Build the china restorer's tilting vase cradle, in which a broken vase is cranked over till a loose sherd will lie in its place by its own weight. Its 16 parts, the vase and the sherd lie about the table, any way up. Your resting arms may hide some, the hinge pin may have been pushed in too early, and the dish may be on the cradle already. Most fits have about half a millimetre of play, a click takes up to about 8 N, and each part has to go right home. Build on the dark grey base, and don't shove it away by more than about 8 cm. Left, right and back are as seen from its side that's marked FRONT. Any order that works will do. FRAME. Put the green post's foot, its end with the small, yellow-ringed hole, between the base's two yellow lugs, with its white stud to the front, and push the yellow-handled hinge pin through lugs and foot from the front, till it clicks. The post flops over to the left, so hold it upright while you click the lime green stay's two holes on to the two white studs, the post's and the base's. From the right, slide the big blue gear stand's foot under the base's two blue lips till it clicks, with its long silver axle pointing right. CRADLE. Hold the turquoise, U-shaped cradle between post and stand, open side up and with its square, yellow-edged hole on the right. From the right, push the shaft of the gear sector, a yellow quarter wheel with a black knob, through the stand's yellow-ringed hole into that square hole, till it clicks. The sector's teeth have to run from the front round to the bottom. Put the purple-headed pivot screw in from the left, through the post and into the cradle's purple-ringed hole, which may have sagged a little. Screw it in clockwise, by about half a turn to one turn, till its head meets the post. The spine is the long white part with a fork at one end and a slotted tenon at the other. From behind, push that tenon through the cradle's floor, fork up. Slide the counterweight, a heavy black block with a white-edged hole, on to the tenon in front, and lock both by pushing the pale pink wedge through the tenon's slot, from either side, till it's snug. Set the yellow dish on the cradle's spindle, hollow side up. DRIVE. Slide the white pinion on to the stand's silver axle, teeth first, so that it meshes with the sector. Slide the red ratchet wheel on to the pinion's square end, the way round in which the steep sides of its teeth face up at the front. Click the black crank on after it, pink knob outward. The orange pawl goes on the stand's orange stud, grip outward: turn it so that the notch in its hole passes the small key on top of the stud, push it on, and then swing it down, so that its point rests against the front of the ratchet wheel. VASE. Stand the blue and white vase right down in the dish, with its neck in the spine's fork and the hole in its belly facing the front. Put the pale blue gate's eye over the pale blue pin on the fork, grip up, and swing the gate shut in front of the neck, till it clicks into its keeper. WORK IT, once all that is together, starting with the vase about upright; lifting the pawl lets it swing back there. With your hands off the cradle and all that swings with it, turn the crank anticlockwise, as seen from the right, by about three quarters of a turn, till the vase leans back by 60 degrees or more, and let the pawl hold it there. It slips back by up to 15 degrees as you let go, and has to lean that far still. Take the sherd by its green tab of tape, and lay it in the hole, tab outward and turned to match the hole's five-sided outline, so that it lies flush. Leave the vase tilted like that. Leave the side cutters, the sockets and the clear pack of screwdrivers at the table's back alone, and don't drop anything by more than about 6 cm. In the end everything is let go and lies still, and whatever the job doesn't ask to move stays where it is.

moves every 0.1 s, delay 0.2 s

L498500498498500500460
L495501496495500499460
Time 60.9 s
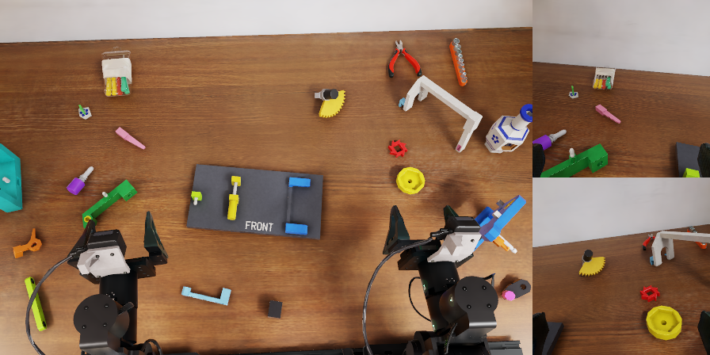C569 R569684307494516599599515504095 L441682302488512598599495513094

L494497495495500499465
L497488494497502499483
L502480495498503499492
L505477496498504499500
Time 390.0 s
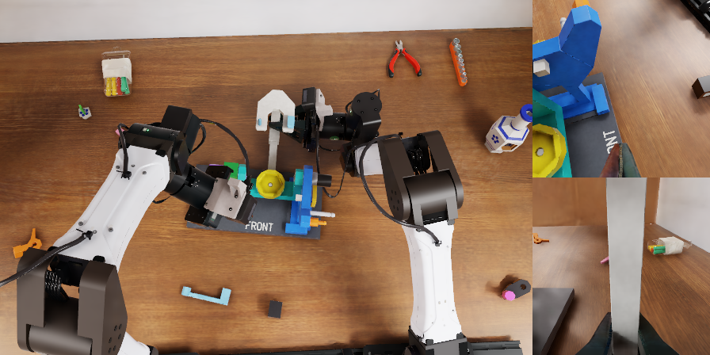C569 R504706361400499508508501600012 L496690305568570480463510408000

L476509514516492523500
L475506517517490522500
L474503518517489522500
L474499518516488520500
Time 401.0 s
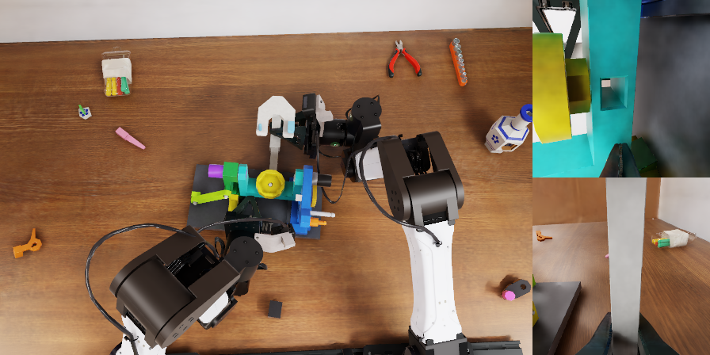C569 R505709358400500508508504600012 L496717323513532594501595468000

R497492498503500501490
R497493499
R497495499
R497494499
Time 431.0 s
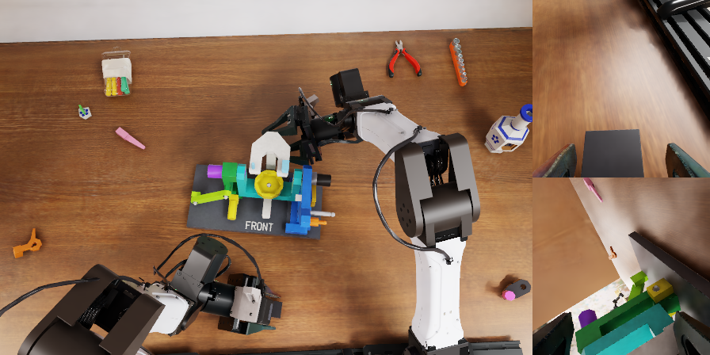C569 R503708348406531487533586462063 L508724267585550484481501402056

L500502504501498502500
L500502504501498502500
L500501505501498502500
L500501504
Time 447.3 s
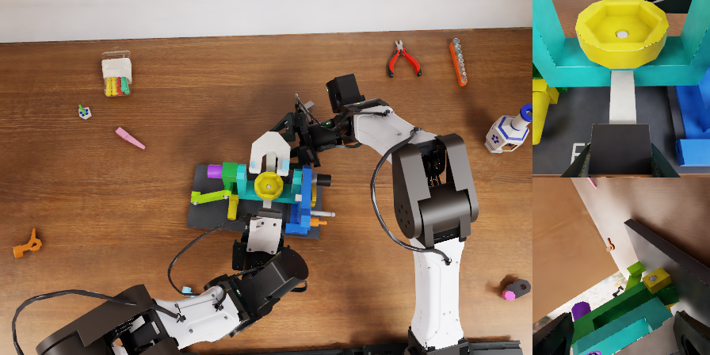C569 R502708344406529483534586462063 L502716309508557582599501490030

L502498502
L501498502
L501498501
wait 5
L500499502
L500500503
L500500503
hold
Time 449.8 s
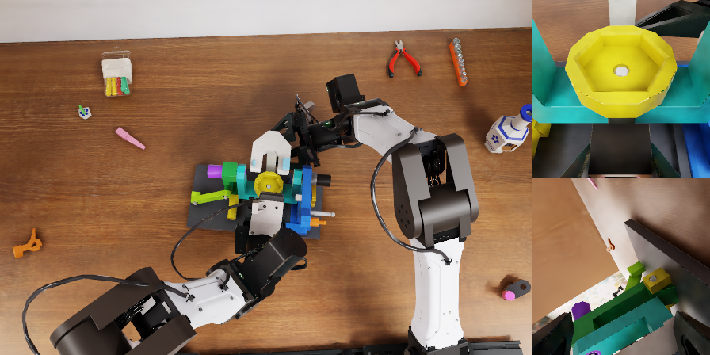C569 R502708344406529483534586462063 L503716317508557582600501490030

L501494509502498499490
L500494507
L500494506
L500494505
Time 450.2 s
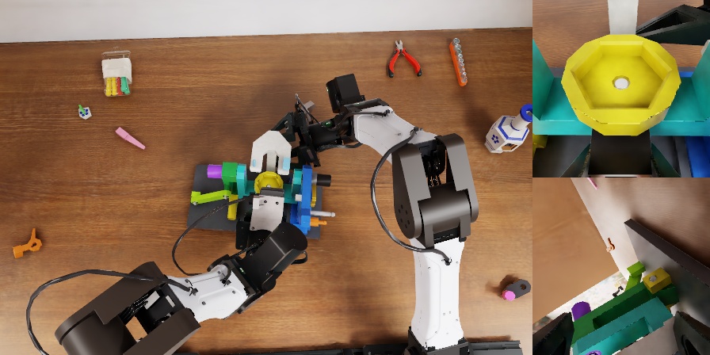C569 R502708344406529483534586462063 L503716319507557582600501491030

L500494504
L500495504
L500494504
L500495504
L500495504
L500495504
L500495503
L500495503
L500495503
L500495503
L501495503
L501496503
L500496503
L500496502
L501496502
L501496502
L500496502
L501496502
L500496502
L500496502
L501496502
L500496502
L500497502
L500497502
L500497502501500500524
L500497502501500500524
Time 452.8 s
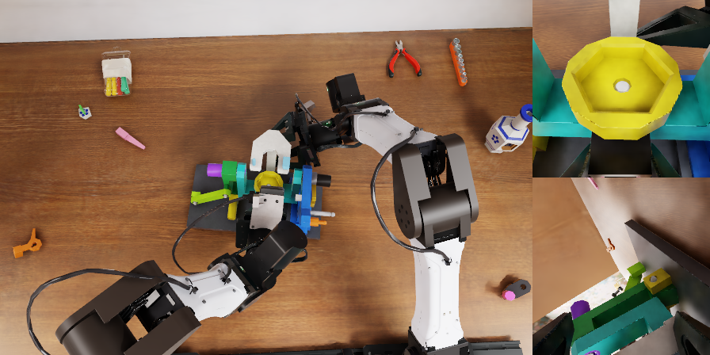C569 R502708344406530483534586462063 L503716319507557582600501491030

L498506495497501502515
L496519487493504504500
L496519487493504503500
L496518487493504503500
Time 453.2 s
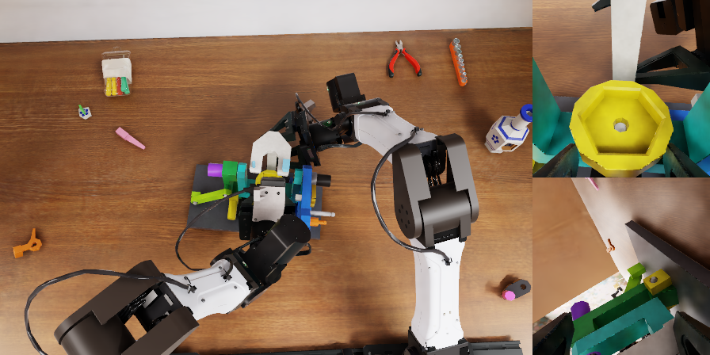C569 R502708345406530484534586463063 L504710323505551586600497495053

L496516484493504503500
L496514482494504503500
L497510482495503502500
L497508483496502502500
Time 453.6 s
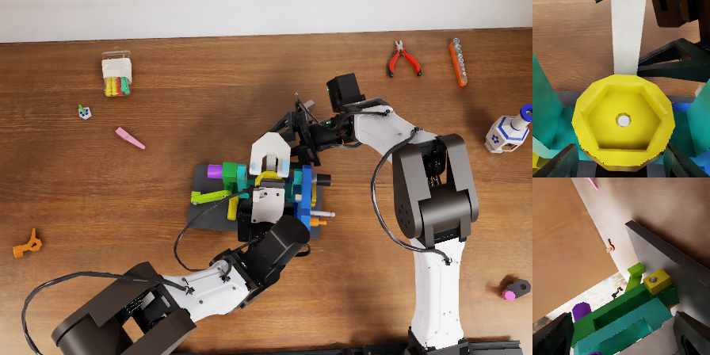C569 R502708344406530484534586462063 L503711322505553585600499495053

L499506483497502500500
L499505484497502500500
L498506484497501501500
L498506484
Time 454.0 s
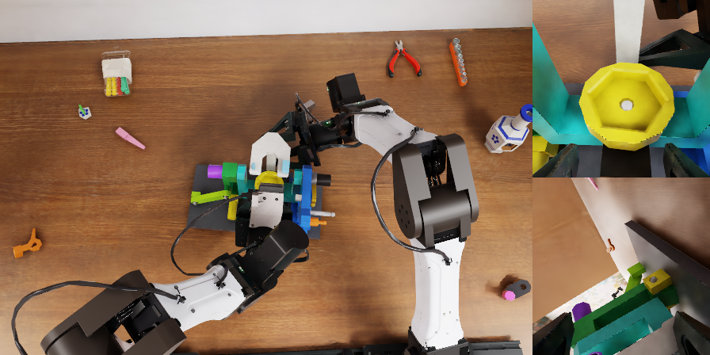C569 R502708344406530484534586462063 L503710319506554584600500493053

L498506485
L497507488
L497508490
L497510491
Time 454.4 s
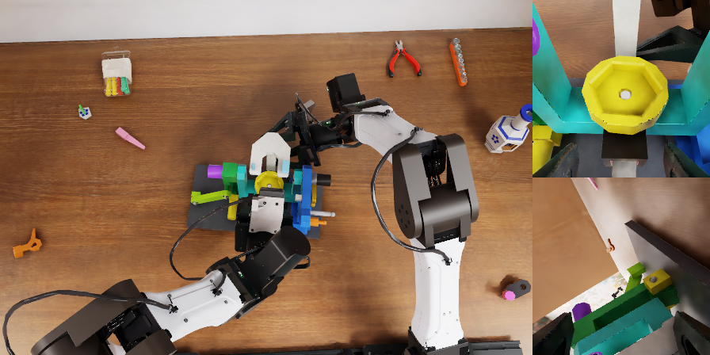C569 R502708344406530484534586462063 L503709317506555584600500493053

L498510491497501501500
L498510491497501501500
L499510491497501501500
L499508493
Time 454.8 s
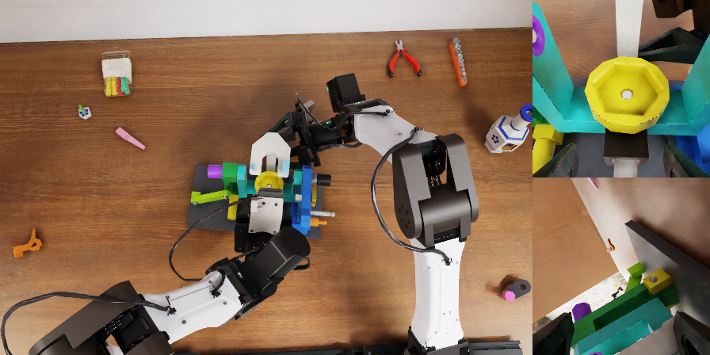C569 R502708344406530484534586462063 L502709316505555584600500493053

L500505496
L500503498
L501502499
L500502499
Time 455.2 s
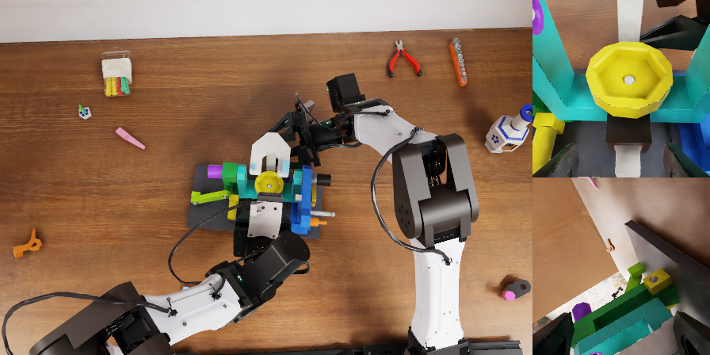C569 R502708344406530484534586462063 L502711314505556583600501493053

L501502499
L501502499
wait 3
R501501503
R502500506
R502500510
R502499515503501500500
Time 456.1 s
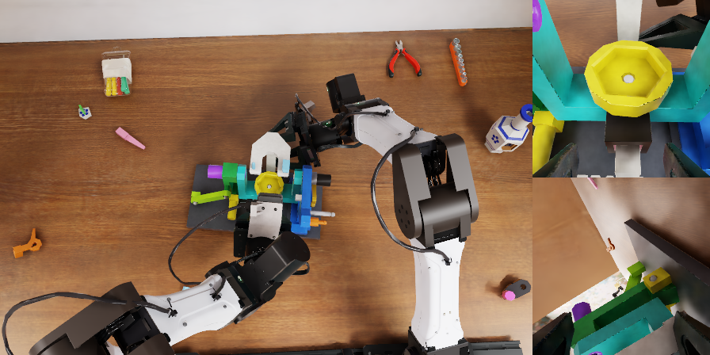C569 R503708344406530483534585461063 L502711314506556582600500493053

R503501518504501500500
R503505516
R504507514
R504508512503501500500
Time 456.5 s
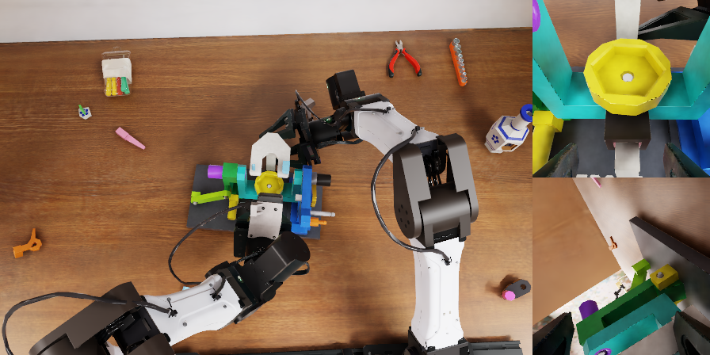C569 R502706345406529482534585460063 L502711314506556582600500493053

R504508511503501500500
R505508511503501500500
R504508511503501499500
R504507509
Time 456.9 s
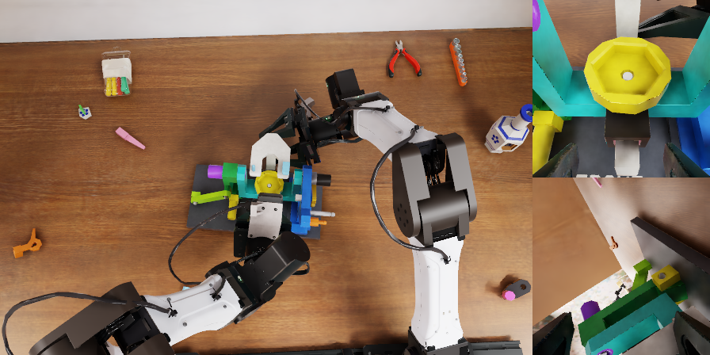C569 R502706345406529482534585460063 L502711314506556582600500493053

R503504506
R503502505
R503502504
R502502503
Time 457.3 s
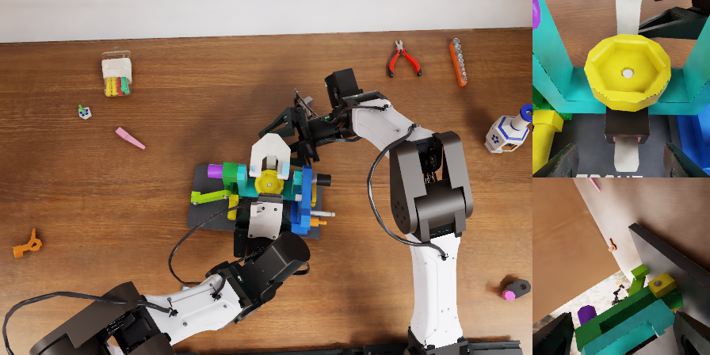C569 R502708347406529482534586461063 L502711314506557582600501493053

R501502501
hold
hold
hold
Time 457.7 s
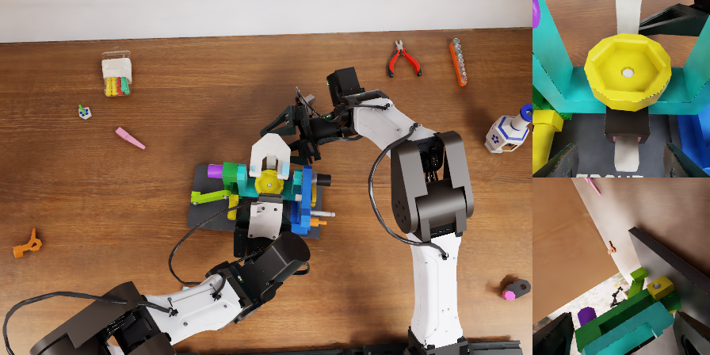C569 R503708348406530483534586462063 L502711314506557582600501493053

hold
L491482494500500500487
L482464487500499499487
L486438496501493494494
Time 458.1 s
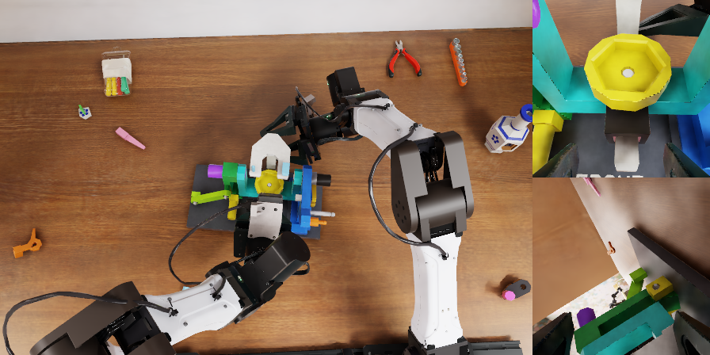C569 R503708348406530483534586462063 L501712314505558581600502493050

L494425507502488490500
L502419517503483488500
L501413520505481486500
L495412516506479486500
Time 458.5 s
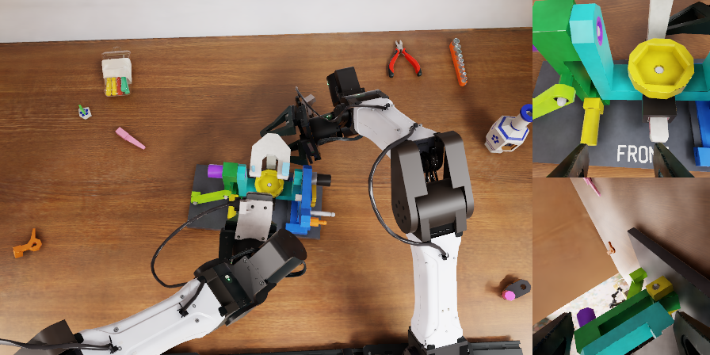C569 R503708348406530483534586462063 L495699309498565576600508497041

L488413514507478486500
L484414514507477485500
L480418514507476486500
L485432527504476486500
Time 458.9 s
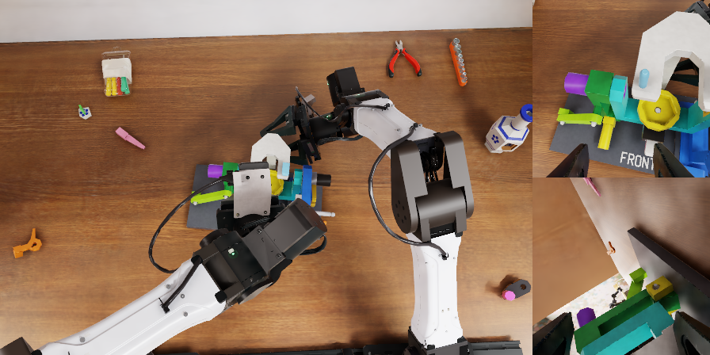C569 R503708348406530483534586462063 L494676311488567573599503513041

L490446538502475486500
L498473545501481487500
L506494544500487488500
L509505541499492489500
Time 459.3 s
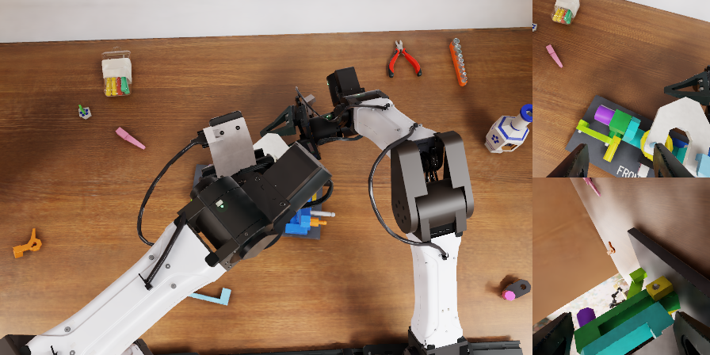C569 R503708348406530483534586462063 L489656319477569569593494537041

L511509542499495490500
L510511541500497491500
L509512540500498492500
L505505527500500494500
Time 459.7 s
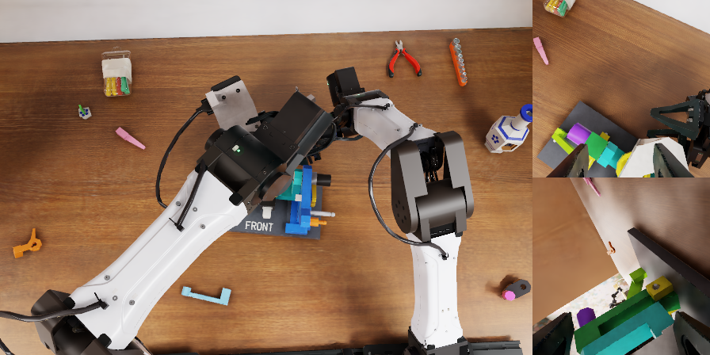C569 R503708348406530483534586462063 L491660332476573564588488546041

L503506528500500495500
L502507533501500495500
L501513540501500495500
L500509528500501497500
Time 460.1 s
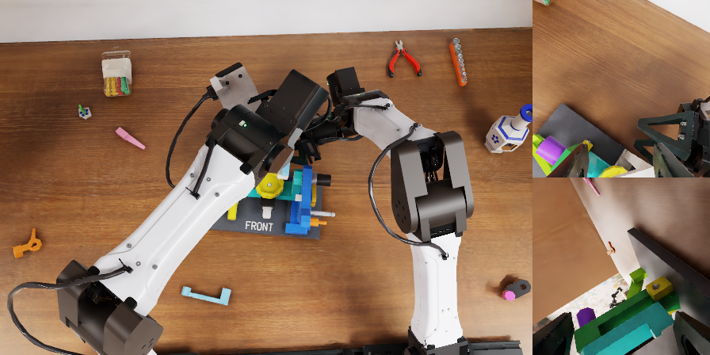C569 R503708348406530483534586462063 L493666341479576562586485548041

L497509527500501497500
L495507532501500495500
L491511540501499495500
L492508530500500497500
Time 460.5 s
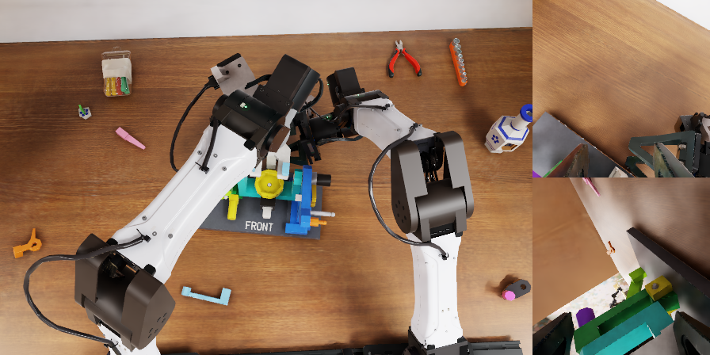C569 R503708347406530483534586462063 L493673350481578560586483549040

L490509527500500497500
L487507530500500496500
L482510536500499495500
L485507528500499497500
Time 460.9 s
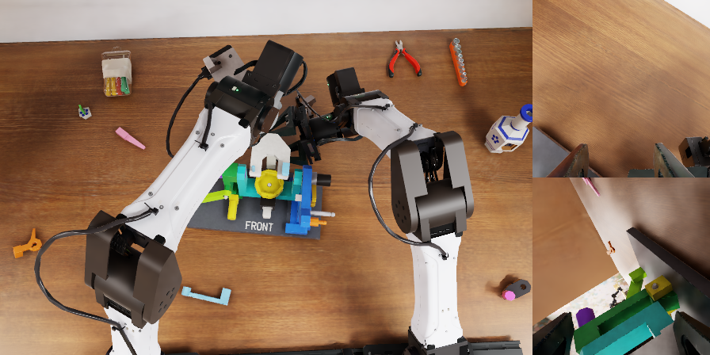C569 R503708347406530483534586462063 L489680358482580557584483551040

L483508524499500497500
L478506525499499497500
L474508528498499496500
L477505523499499497500
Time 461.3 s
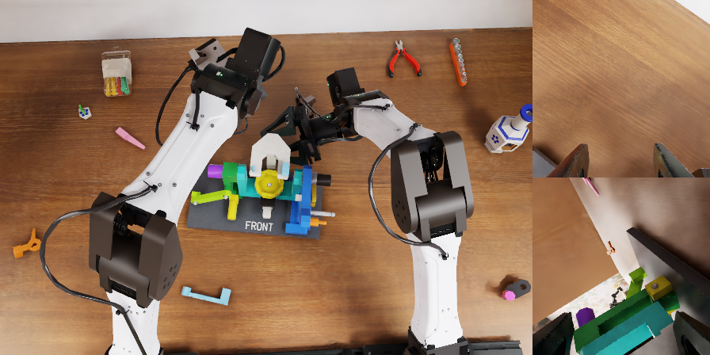C569 R503708347406530483534586462063 L483686365482583553582483555040

L475506517498498498500
L471505515497498498500
L466506516496498497500
L472504514497498498500
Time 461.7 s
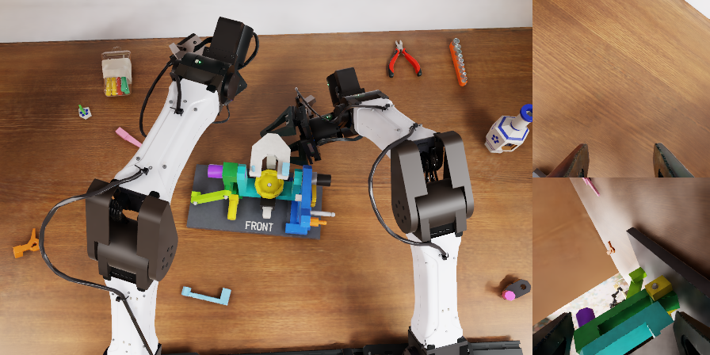C569 R503708347406530483534586462063 L474691370482586548580484558040

L469503510497497498500
L466501507496497497500
L462501506495497497500
L470499508497497497500
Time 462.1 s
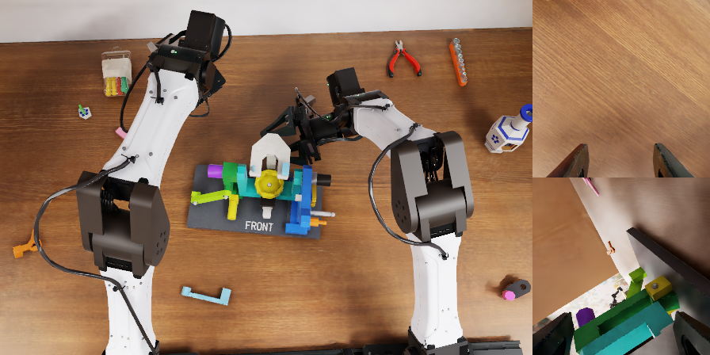C569 R503708347406530483534586462063 L464695372481589541576487563040

L468500505497497497500
L466500501496497497500
L462501499494496496500
L469499503497497497500
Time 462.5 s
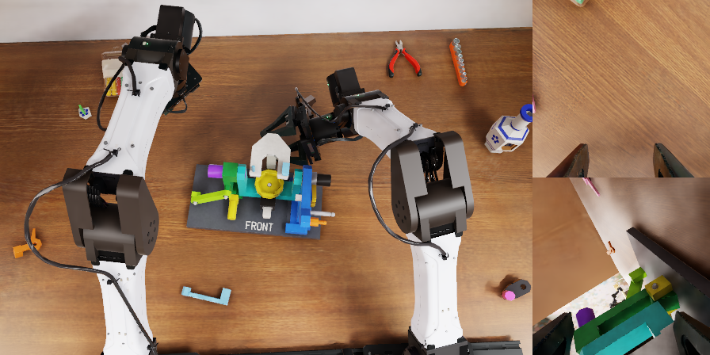C569 R503708347406530483534586462063 L453697371482593533573490568040

L468501502498497497500
L466502498496496496500
L463504495494496495500
L470502500497497497500
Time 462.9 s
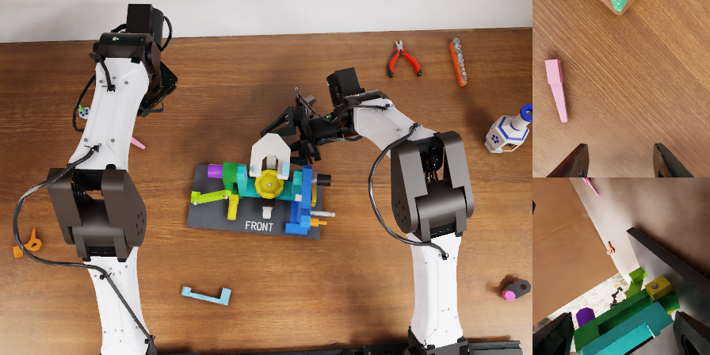C569 R503708347406530483534586462063 L442699369483595525568493573040

L469506499498497497500
L469510496498497496500
L468513494496497495500
L473513494496497496500
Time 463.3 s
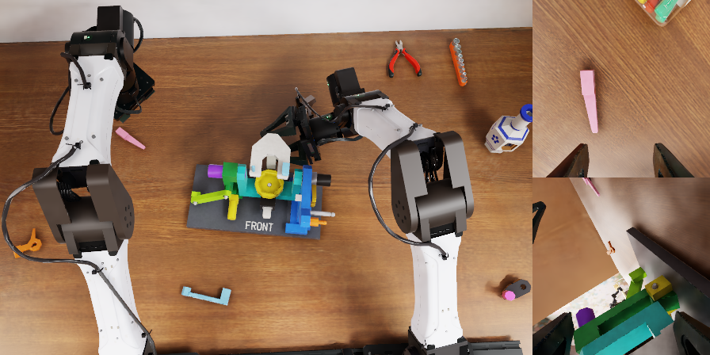C569 R503708347406530483534586462063 L432701366485597518564496577040

L481519496497498497500
L489518500
L493519500
L494518498
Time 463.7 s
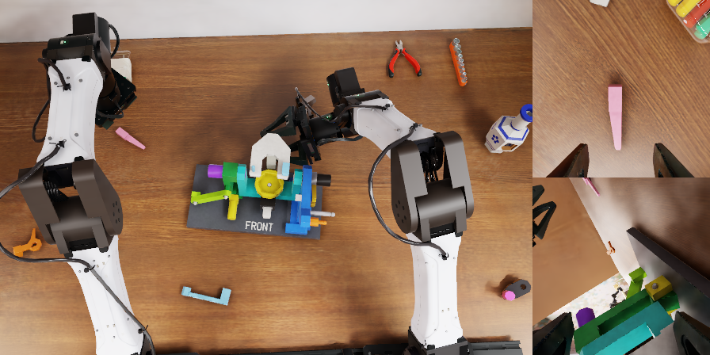C569 R503708347406530483534586462063 L424706364487598513560497580040

L494514499
L493510500
L492509499
L492509499
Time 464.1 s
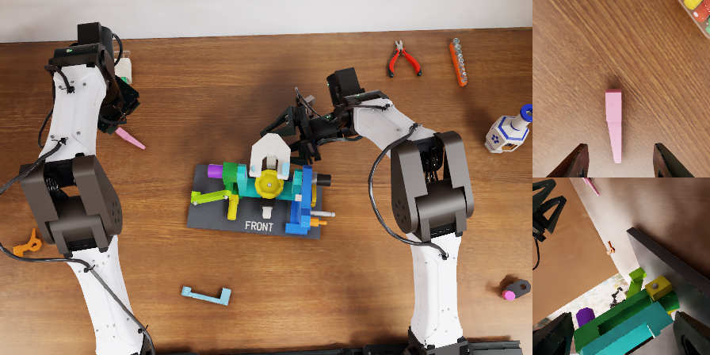C569 R503708347406530483534586462063 L424711364488598513561497579040

L492508499
L492507500
L493504500
L494503500
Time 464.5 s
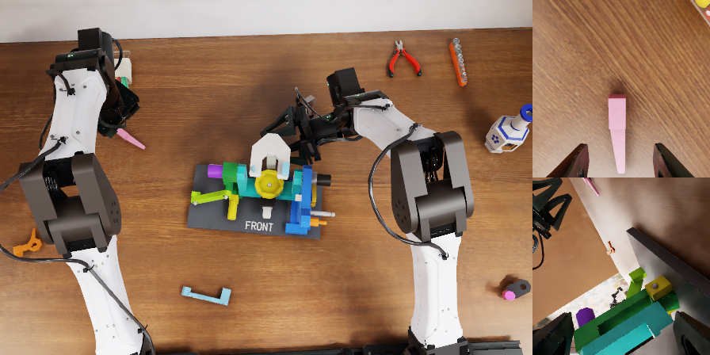C569 R503708347406530483534586462063 L423715363489598513561497579040

L495501500
L495500501
L495500501
L495500501
L495500500
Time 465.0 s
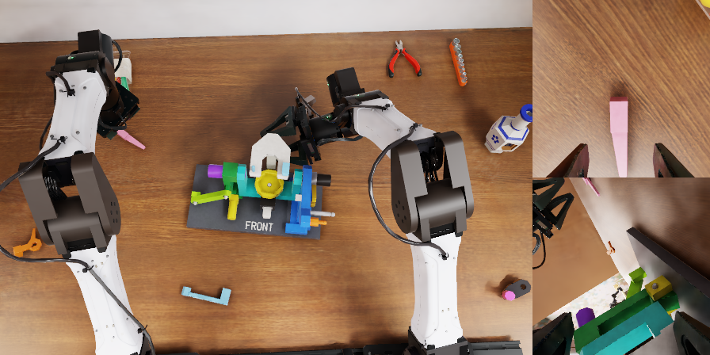C569 R503708347406530483534586462063 L423715363489599513561497579040

L497500500
L499498500
L500498501
L500498501
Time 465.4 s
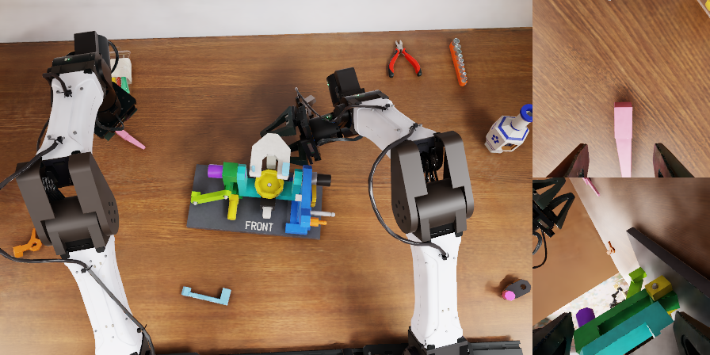C569 R503708347406530483534586462063 L422716363489599513561496579040

L500497501
L500498500
L500498500
L500498501
L500498501
L500498501
L500504502
L499510503
L499515502
L498519499
L498520498497500500500
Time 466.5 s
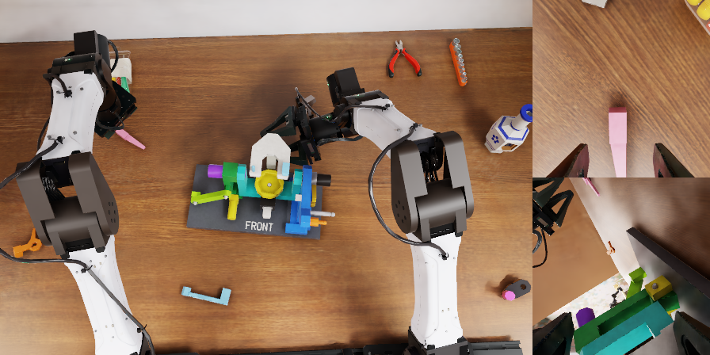C569 R503708347406530483534586462063 L421716364489598516561495579040

L499522498496500500500
L498524498496500500500
L498526498496500500500
L498522497496500500500
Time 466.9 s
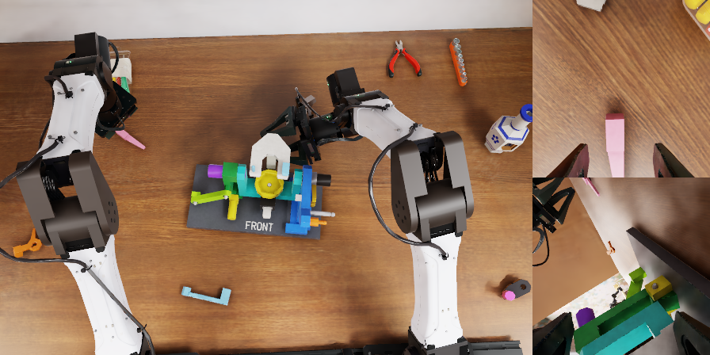C569 R503708347406530483534586462063 L421718365488598517561494579040

L498521496496500500500
L498522496496500500500
L498523495496500500500
L498523495495500499500
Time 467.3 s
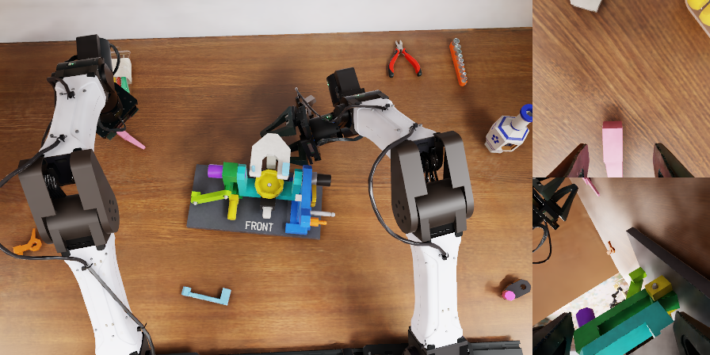C569 R503708347406530483534586462063 L421720366488598517561494579040

L499521494495500499500
L499518495496500500500
L500515496497500500500
L500515496497500500500
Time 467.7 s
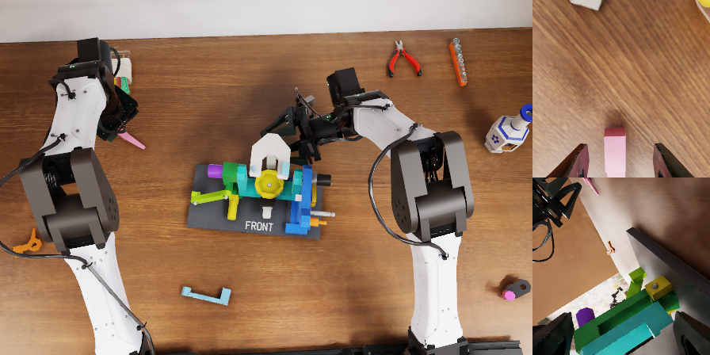C569 R503708347406530483534586462063 L420722366489598516561494579040

L500514496497500500500
L500512497497500500500
L499510497
L499505498
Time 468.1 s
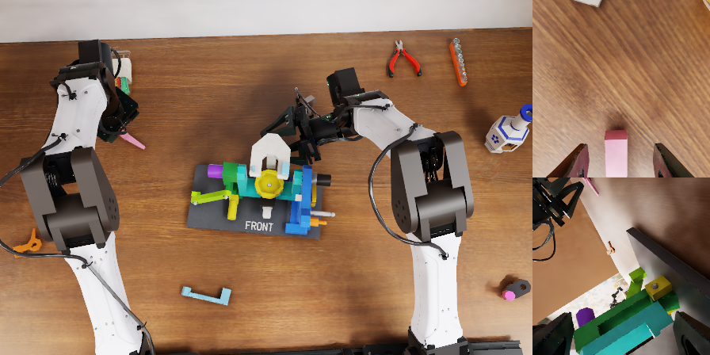C569 R503708347406530483534586462063 L420724365489598515561495579040

hold
hold
hold
L499499500500500500460
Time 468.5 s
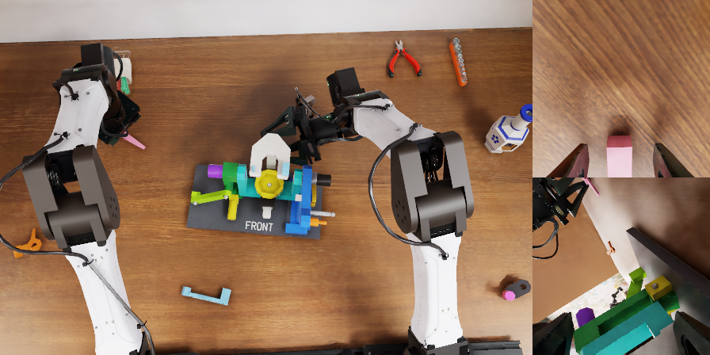C569 R503708347406530483534586462063 L421726365489598513561496579040

L499499500500500500460
L499499500500500500486
L500499500500500500487
L500499500500500500487
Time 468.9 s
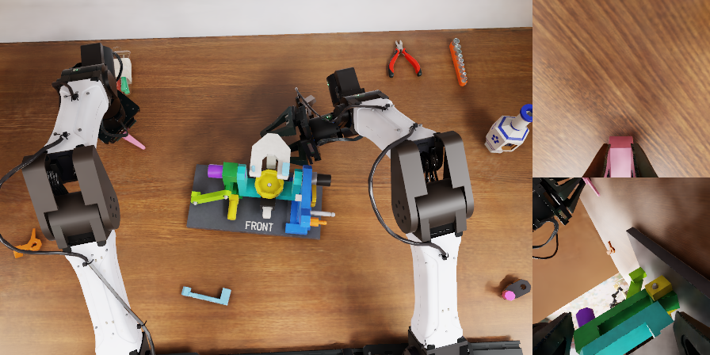C569 R503708347406530483534586462063 L420726365489598513561496579013

L499499500500500500487
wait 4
L503484501
L507468501501500499490
L522453504506499493490
L538441508511497487490
L550430504514495481490
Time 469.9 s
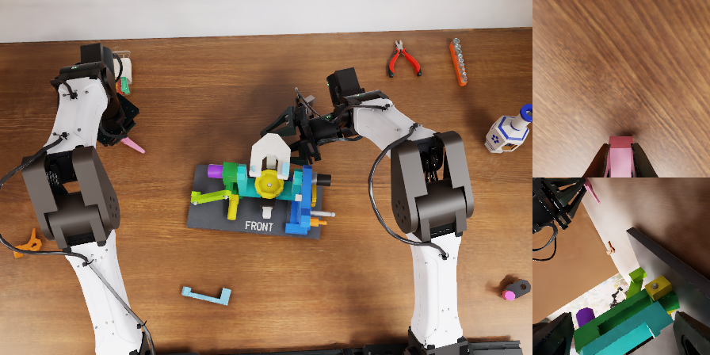C569 R503708347406530483534586462063 L421725362490599508561500579013

L543438508514496485490
L549441502512496483490
L554449491507496480490
L561448484506495476490
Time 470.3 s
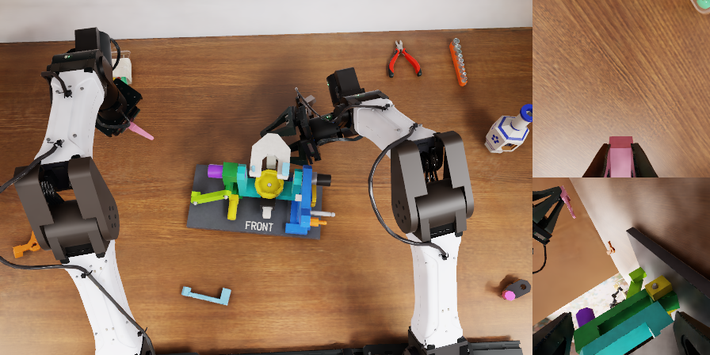C569 R503708347406530483534586462063 L430710363502599517558485580013

L565441481507495474490
L565436478507495473490
L564436474505496473490
L563439471503496472490
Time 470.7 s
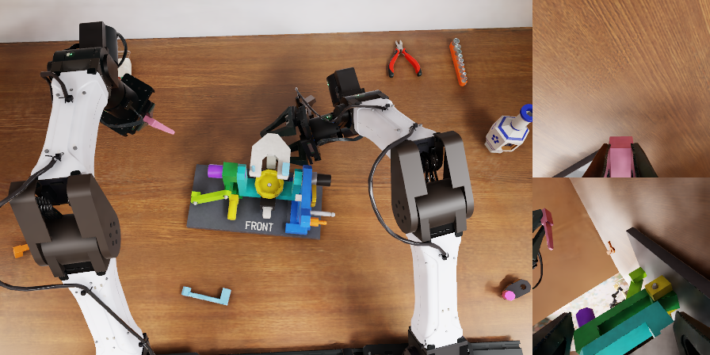C569 R503708347406530483534586462063 L444699358520596521550472582013

L561442467501497472490
L560443464499498472490
L558443460498499471490
L557443457498499471490
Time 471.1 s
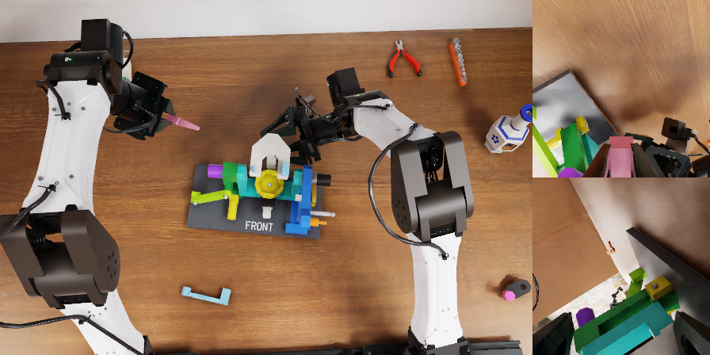C569 R503708347406530483534586462063 L460683349541588524539460583013

L554444453496500471490
L553444450495501471490
L543458458496501476490
L532471467496502481490
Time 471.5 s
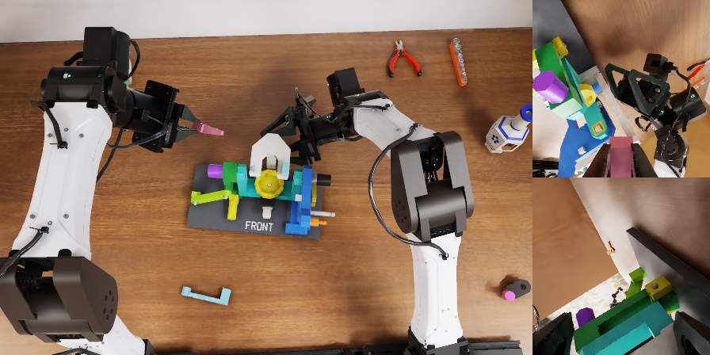C569 R503708347406530483534586462063 L474670338561576523527453584013

L523482477497502486490
L519487483498502489490
L518486484500502490490
L517484484501502491490
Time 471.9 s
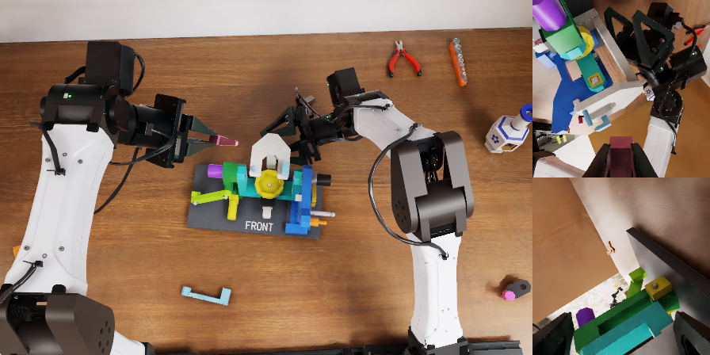C569 R503708347406530483534586462063 L482665329571568519520454587013

L516483484501502491490
L516484484501502491490
L514485487501502492490
L512486489501502494490
